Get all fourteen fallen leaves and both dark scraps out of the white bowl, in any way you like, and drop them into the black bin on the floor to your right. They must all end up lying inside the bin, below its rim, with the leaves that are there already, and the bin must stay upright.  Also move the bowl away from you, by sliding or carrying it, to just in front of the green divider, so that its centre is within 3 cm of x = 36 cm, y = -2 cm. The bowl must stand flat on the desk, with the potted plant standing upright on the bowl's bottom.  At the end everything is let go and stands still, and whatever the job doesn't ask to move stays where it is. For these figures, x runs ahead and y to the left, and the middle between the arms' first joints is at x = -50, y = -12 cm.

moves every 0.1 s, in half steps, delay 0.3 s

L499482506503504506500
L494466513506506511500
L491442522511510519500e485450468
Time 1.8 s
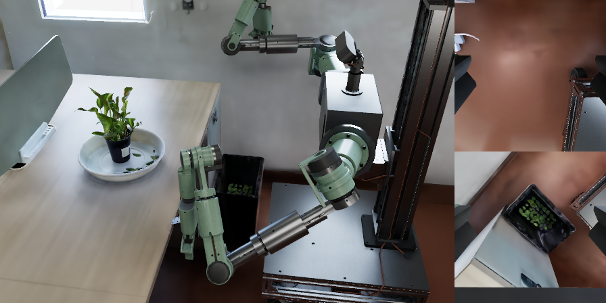C534 R538715752509600499558494419077e502690716 L471773519501600503515497599077e491750477

L490424528516514524500e483434456
L488416526516516526500
L488416528514516526500
L481420535514514528500e487444478
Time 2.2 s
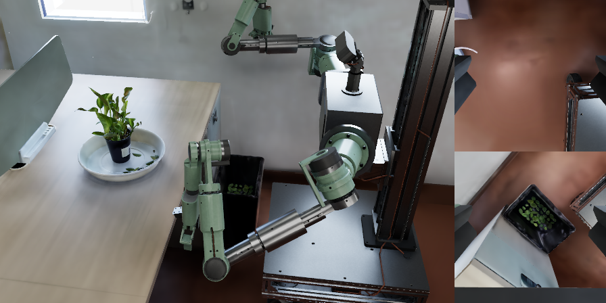C534 R538715752509600499558494419077e502690716 L469764522491599509522493597077e489743475

L474426542516516528500e490448475
L459436551516516526500
L448444562516514526500
L447446564516514526500
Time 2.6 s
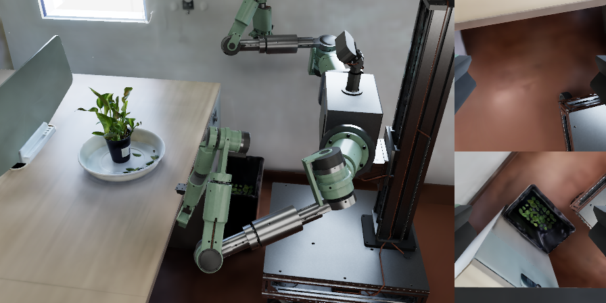C534 R538715752509600499558494419077e502690716 L466747529474594522535488593077e485732472

L447446564516514526500
L447446564516514526500
L449446564516514526500
L448448562516514524500
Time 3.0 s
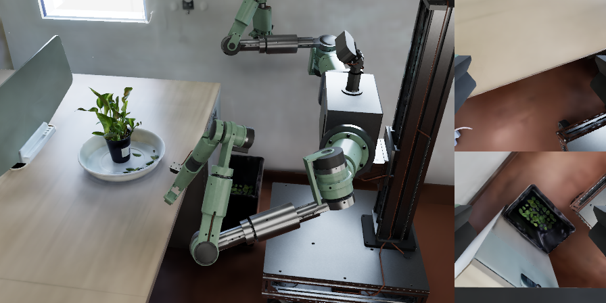C534 R538715752509600499558494419077e502690716 L456734542460584536549487586077e482729476

L447448562516516524500
L459458549513512520500
L470470533508506515500
L486486516503502508500
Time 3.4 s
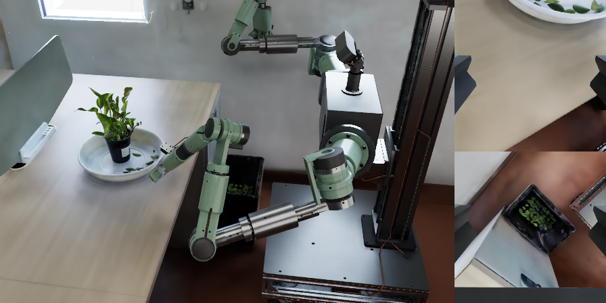C534 R538715752509600499558494419077e502690716 L445723556450571550562488578077e481731480

L497496505
hold
hold
hold
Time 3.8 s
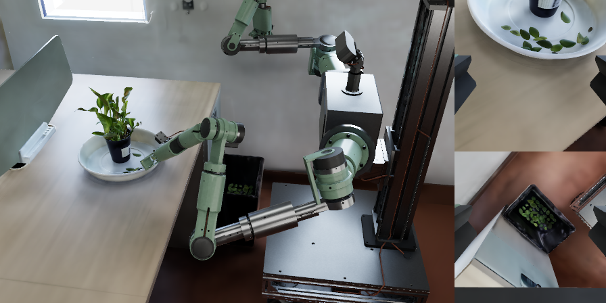C534 R538715752509600499558494419077e502690716 L440718562447564556566490574077e481732483

L495500507502502500500e502506502
L484504529506506501500e505516505
L468510555509510505500e508532513
L454516573511512508500e513544520
L443524583514514512500e519556521
L436532586514512516500e524562523
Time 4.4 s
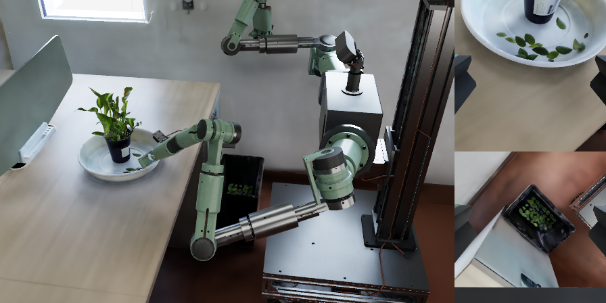C534 R538715752509600499558494419077e502690716 L437718567448561559569489572077e481735484

L433540581515510518500e528564524
L434544570511508519500e530562524
L440546557507506519500e530554524
L452544545507504517500e529548518
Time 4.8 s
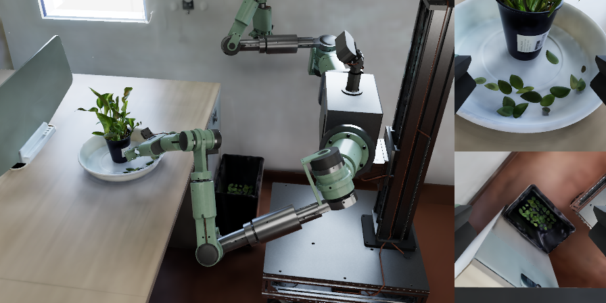C534 R538715752509600499558494419077e502690716 L424723585448549570577490563077e485746489

L466538533504500514500e524536513
L481522519501500510500e513520508
L493508507e505508503
hold
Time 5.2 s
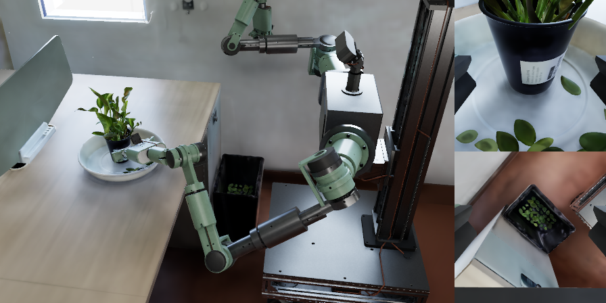C534 R538715752509600499558494419077e502690716 L412732596445537575580498560077e491756493

hold
hold
hold
L495508507
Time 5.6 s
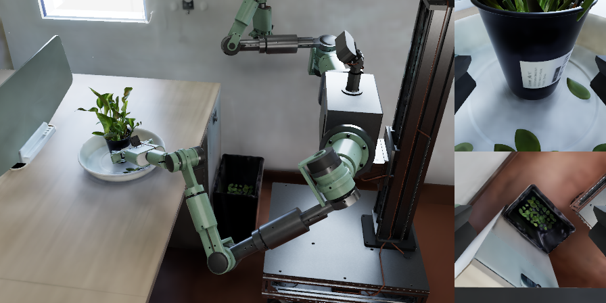C534 R538715752509600499558494419077e502690716 L411734598444536575580500559077e492759494

L490518514
L488522514
L490520516
L494514513
L492514511
L488518514
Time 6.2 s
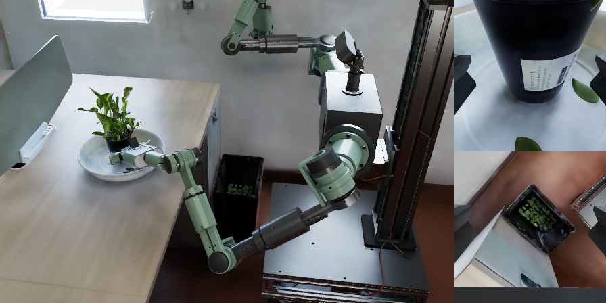C534 R538715752509600499558494419077e502690716 L408737600444535575580500560077e493760496

L490520516
L490520516
L492516513
L490512516
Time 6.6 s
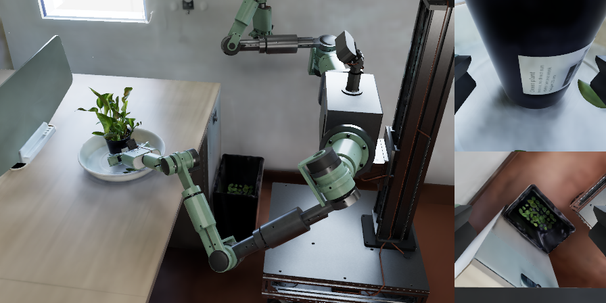C534 R538715752509600499558494419077e502690716 L406741603444535575580500560077e493761498

L486510518
L485508520
L485508520
L492506513
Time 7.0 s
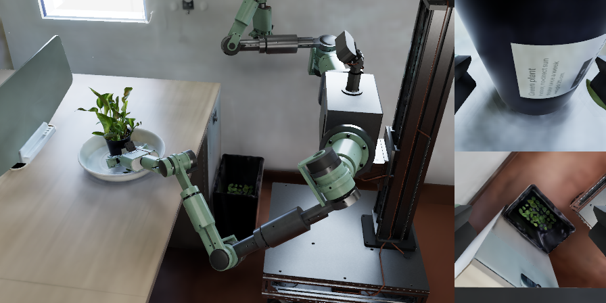C534 R538715752509600499558494419077e502690716 L404745606444536575580500560077e494762500

L499500504500500500460
L500498502500500500460
L498500500500500500460
L498500500500500500460
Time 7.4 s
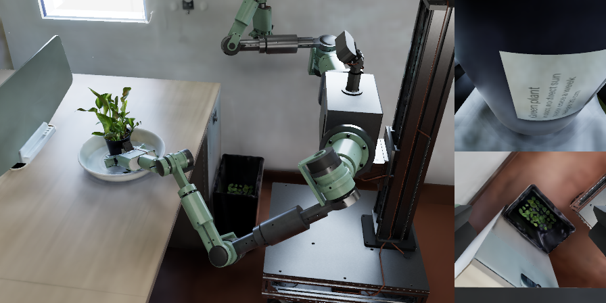C534 R538715752509600499558494419077e502690716 L402746610444536575580500560074e493762503

L500498500500500500460
L500488498
L499478494
L498460462
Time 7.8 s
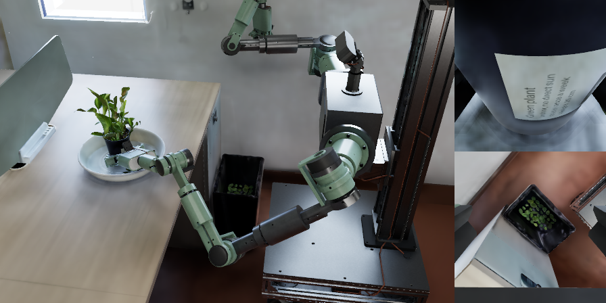C534 R538715752509600499558494419077e502690716 L401746610444536575580500560071e493761503

L496444434
L494440416
L497440408
L496440406
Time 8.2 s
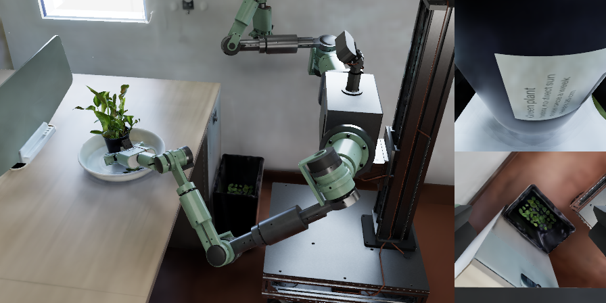C534 R538715752509600499558494419077e502690716 L402741605445537575580500560071e491759500

L494440406
L496440406
L496438406
L494438406
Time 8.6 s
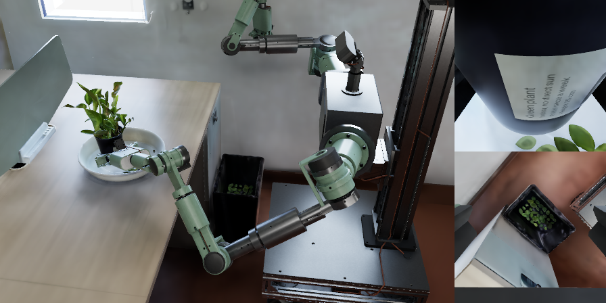C534 R538715752509600499558494419077e502690716 L401728585445537575580500560071e489752487

L497438408
L497452426
L498462444
L500480472
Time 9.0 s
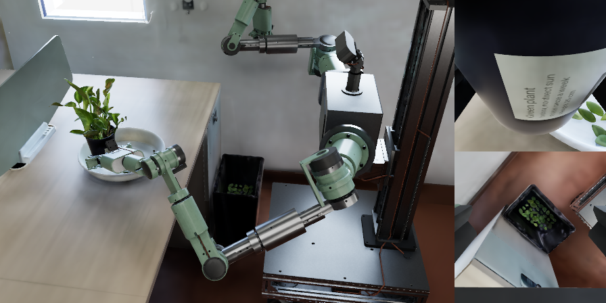C534 R538715752509600499558494419077e502690716 L400716565445537575580500560071e488743475

L499494494
hold
hold
hold
